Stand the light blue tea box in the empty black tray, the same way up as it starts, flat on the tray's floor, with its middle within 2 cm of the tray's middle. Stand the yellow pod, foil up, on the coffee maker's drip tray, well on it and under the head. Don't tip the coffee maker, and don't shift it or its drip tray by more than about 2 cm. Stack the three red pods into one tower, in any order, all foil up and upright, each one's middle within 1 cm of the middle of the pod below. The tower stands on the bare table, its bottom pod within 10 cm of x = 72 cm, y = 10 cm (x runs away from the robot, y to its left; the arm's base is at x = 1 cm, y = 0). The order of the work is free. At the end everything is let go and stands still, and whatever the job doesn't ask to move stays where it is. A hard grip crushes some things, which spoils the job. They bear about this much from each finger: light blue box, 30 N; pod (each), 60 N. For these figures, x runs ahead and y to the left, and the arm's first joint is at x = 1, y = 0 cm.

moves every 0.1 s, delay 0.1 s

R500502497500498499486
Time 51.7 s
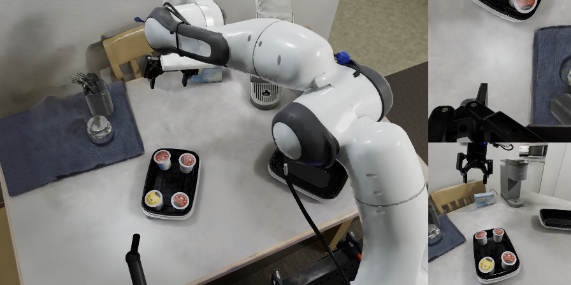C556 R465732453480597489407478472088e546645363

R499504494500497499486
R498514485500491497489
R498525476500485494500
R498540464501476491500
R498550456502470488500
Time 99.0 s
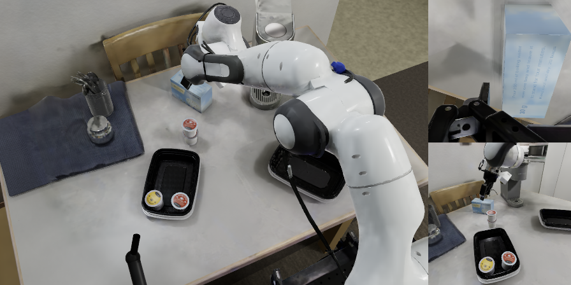C556 R482764489473594521439500421085e551662376

R501499498
hold
hold
hold
hold
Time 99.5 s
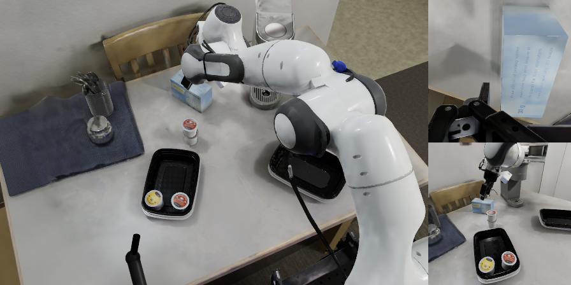C556 R482763488473594521439500421085e551662376

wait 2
R497505502
R494509503499501500500
R491518505
R489527508
R488531511
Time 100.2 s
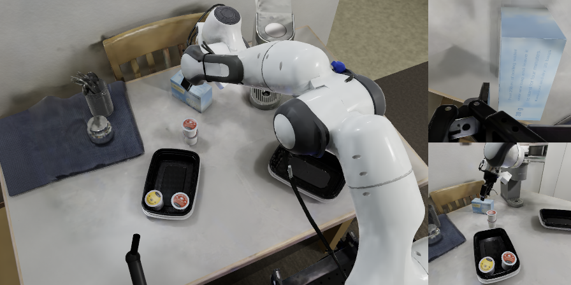C556 R481765487473594520440500420085e551663376

R487533514
R488528515
R489523515
R491516513
R492512512
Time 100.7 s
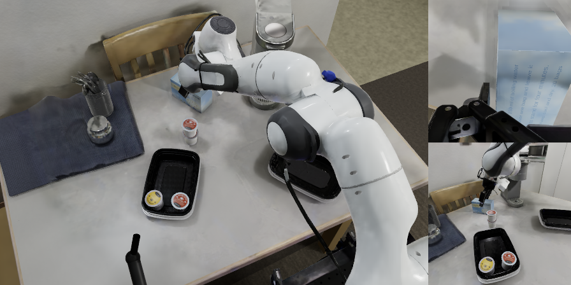C556 R479774489473594519440499420085e549671378

R494508510
R495506509
R496505508
R497504507
R497504507
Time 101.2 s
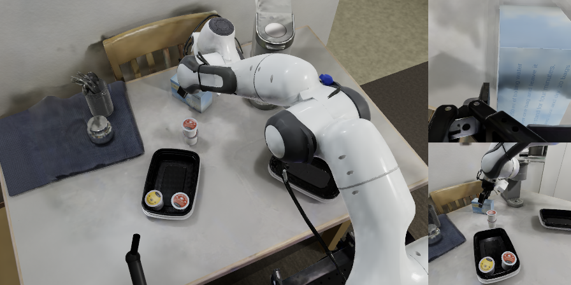C556 R478775490473594520440499420085e548674379

R498505506
R498504507
R498501506
R498499505
R499497503
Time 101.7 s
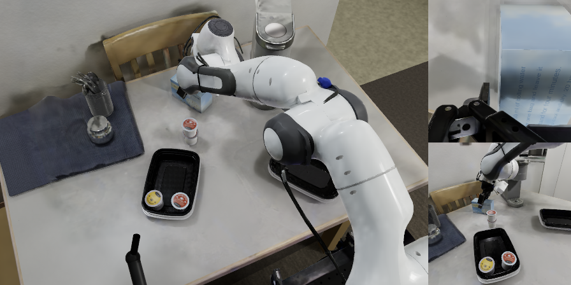C556 R477777491473594520439499421085e548677379

R500497502
R502498500
R502500500
R502501499
R502501499
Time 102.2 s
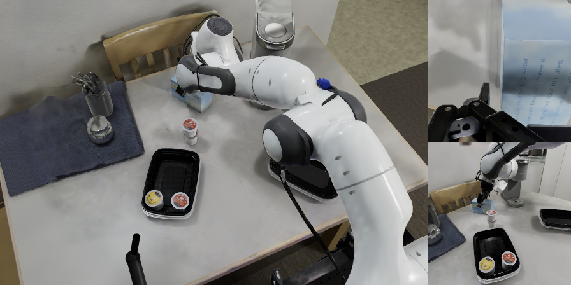C556 R477776492473594520439499421085e548677379

hold
hold
hold
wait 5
R501499499500500500477
R501499499500500500477
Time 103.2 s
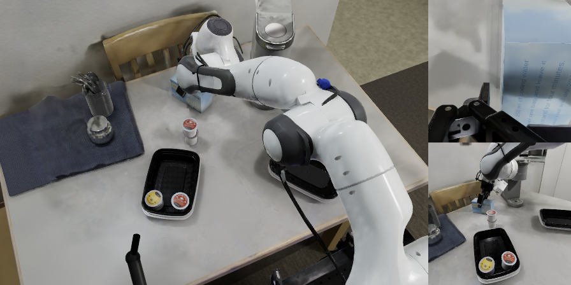C556 R477777492473594520439500421083e548677379

R500499499500500500480
R500498499500500500490
hold
hold
hold
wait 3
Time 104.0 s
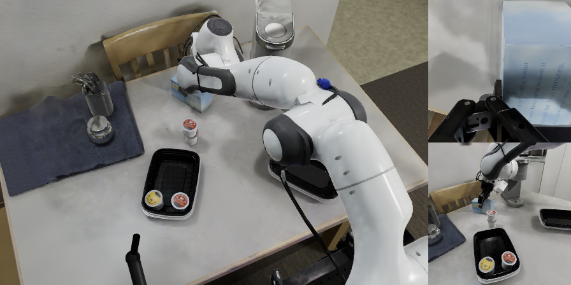C556 R477777491473594520439500421062e548677379

hold
hold
hold
hold
hold
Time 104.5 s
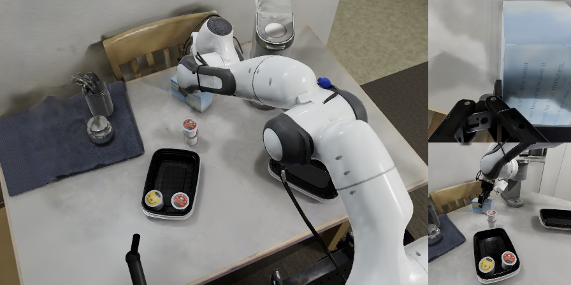C556 R477776491473594520439500421062e548676379

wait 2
R499493501
R499486501
R500478499
R502472495
R509471484500501500500
R515472474
R526476463
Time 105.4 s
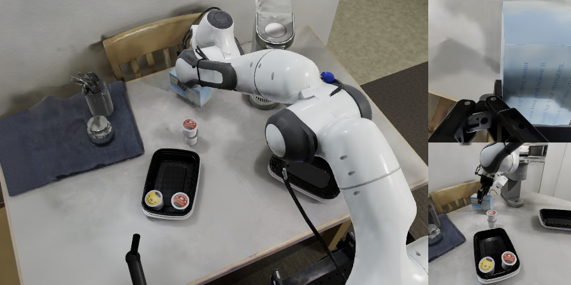C556 R477768491473594522438501421062e549669377

R533478455
R543481447
R550482442
R559484439
R564485438498497501500
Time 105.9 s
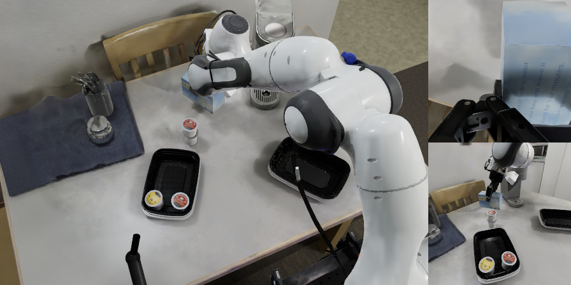C556 R489762478474594522437501423062e555649371

R568486439498497501500
R569487442499496501500
R569488445500496501500
R568489447501496501500
R566490449501496501500
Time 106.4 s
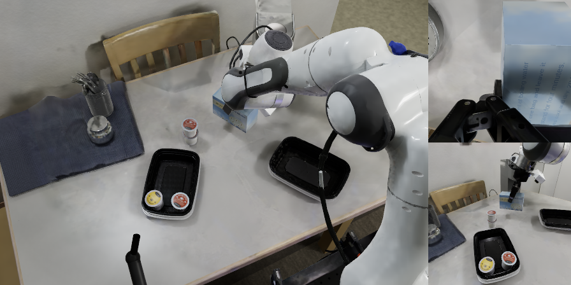C556 R515760457474595519439499421062e569631360

R565491451502495501500
R563491452502496501500
R562491454502496501500
R561492454502496501500
R560492455503496501500
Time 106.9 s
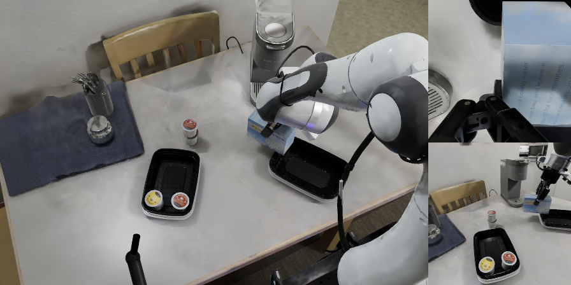C556 R540760437474595517442498419062e579620347

R554493458503497501500
R549494461503497501500
R537494469503497501500
R527495476503497502500
R513495488503497503500
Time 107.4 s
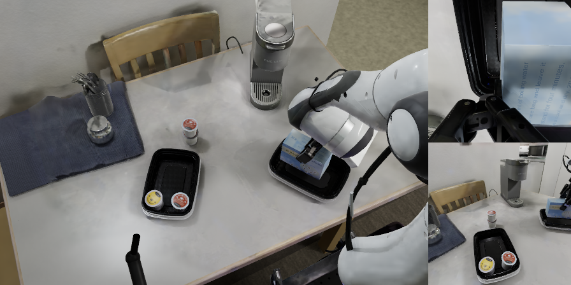C556 R563763418475595516443499418062e581614335

R504496498503497504500
R496494507503498504500
R492492512503498504500
R490491515503498504500
R489490516503498504500
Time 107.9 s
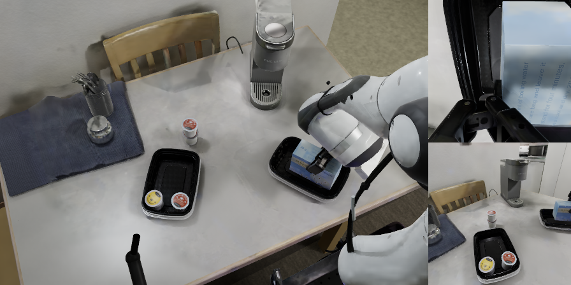C556 R568764412475596516444499417062e581613332

R490490516503499504500
R490490516503499504500
R491491515502499504500
R493493513502499503500
R496497508
